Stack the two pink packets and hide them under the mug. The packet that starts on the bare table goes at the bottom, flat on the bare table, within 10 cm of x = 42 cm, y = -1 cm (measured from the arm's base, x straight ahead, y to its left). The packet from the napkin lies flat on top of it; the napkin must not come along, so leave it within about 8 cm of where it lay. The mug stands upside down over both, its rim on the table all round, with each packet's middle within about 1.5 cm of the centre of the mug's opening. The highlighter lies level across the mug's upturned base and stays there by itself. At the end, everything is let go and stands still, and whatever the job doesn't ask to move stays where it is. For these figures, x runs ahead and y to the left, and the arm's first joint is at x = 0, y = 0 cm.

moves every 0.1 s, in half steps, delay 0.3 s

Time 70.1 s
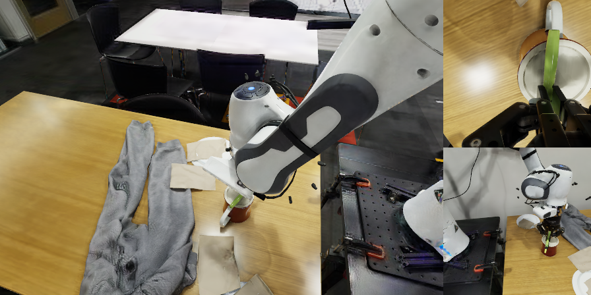C546 R515649347505600502423503563012e576497304

R463502489499494509490
R463500489497494509490
R463500489499496509490
R463500489499496509490
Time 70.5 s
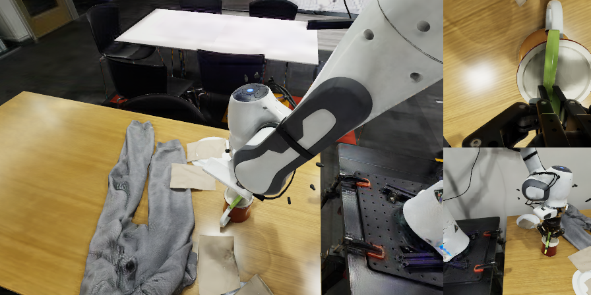C546 R515650347505600502423503563012e575497304

R468500491498496507490
R476502497500498506490
R488502502
R495502506
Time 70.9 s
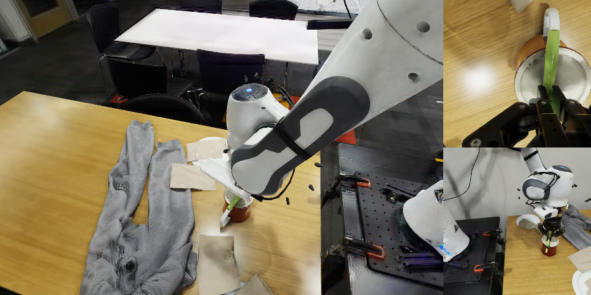C546 R513649346503600500422502562012e575498304

hold
hold
hold
hold
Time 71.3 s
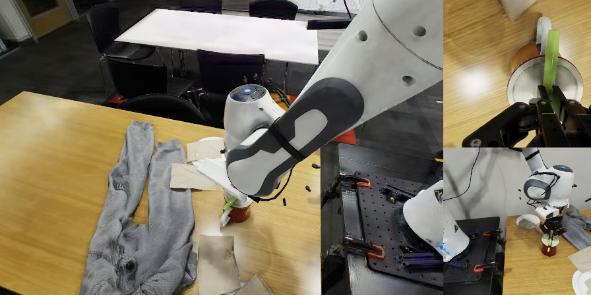C546 R510650346501600500421501562012e574498303

hold
R504500499499500498529
R504500499499500498529
R504500499499500498528
R502498499500500500519
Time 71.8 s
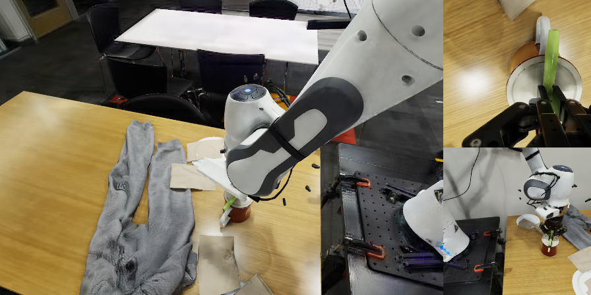C546 R510650346501600500421500562012e574499304

R499496498500500500510
R499494498
R499494498
R499494496
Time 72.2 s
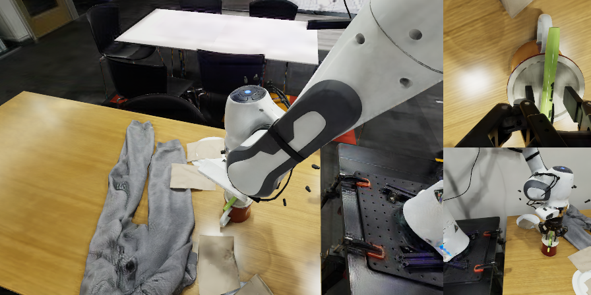C546 R510650346501600501421501562040e574499303

R499494498
R499494498
R499496498
R499496498
R499496498
R501472497
R501448497
R503420497
R510402493
R517410488
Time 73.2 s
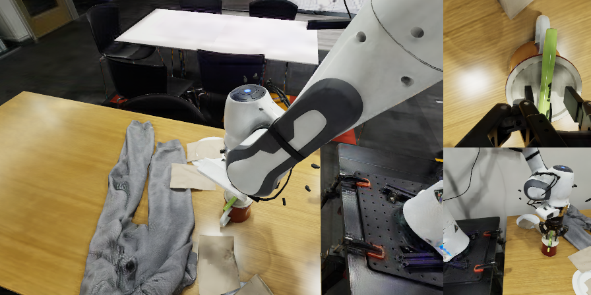C546 R509649347500600501421500561041e575498303

R522424485494502495500
R525454486494502495500
R526476490496502495500
R525492492498504494500
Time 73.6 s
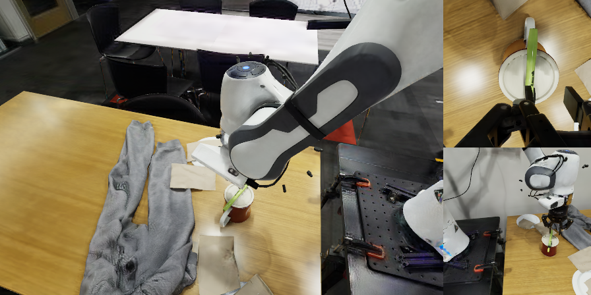C546 R507636347499600502421498561041e581492303

R521500493500504494500
R519502494
R517500495
R513500496
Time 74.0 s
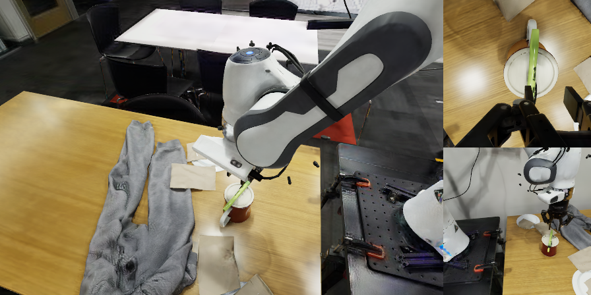C546 R508632347499600501421499561041e585489305

R508498498
R504498499
hold
hold
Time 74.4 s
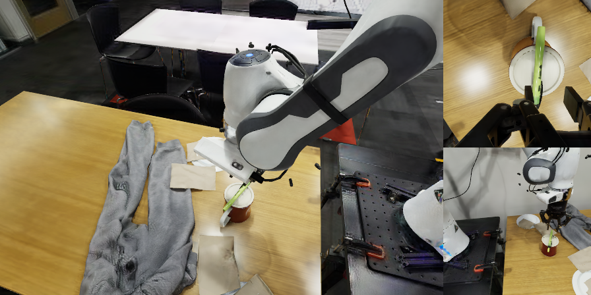C546 R510632346502600501421501562041e585489304

hold
hold
hold
hold
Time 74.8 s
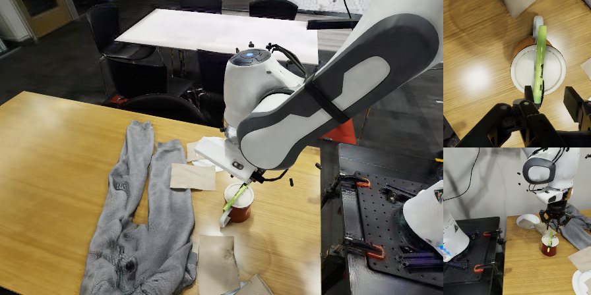C546 R510632346502600501422501562041e586488304

hold
hold
hold
hold
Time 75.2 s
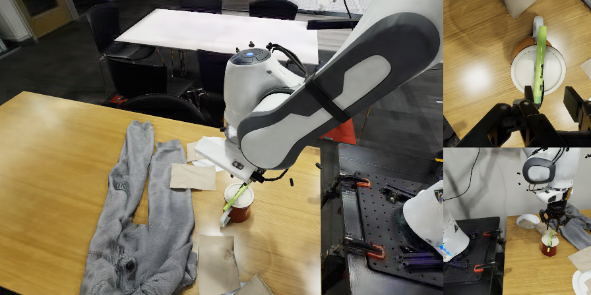C546 R510632346502600501422501562041e586488304

hold
hold
hold
hold
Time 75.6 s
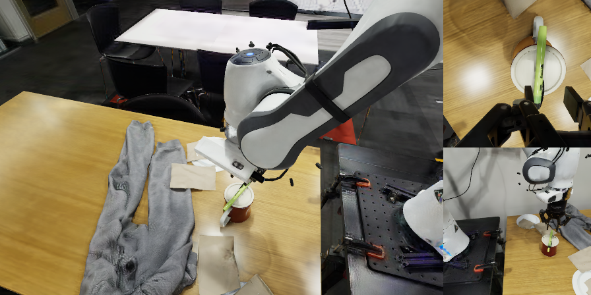C546 R510632346502600501422501562041e586488304

hold
hold
hold
hold
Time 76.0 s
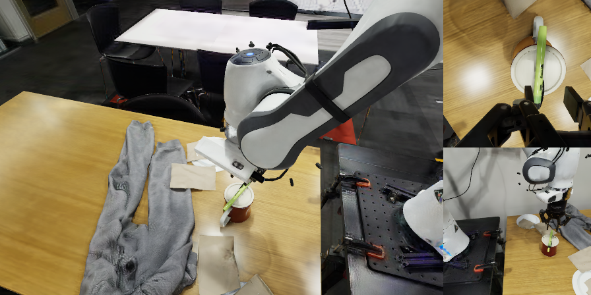C546 R510632346502600501422501562041e586488304

done
